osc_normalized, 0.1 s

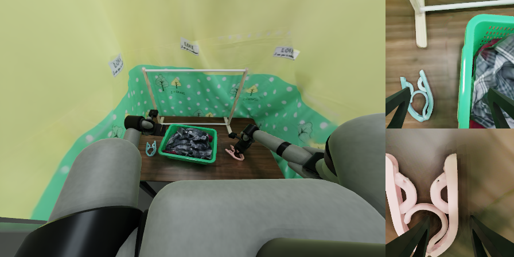R 474 -272 16, 4 4 -100, 63 -78 0, 46. L 523 271 180, 57 -8 -82, -12 -99 1, 89. Base. Camera 63 58 677, 69 -1 -72, -1 -100 0

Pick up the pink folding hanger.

[0.003, 0.000, -0.011, 0.000, 0.000, 0.000, -0.01, 0.000, 0.000, 0.000, 0.000, 0.000, 0.000, -1.00, 0.000, 0.000, 0.000]
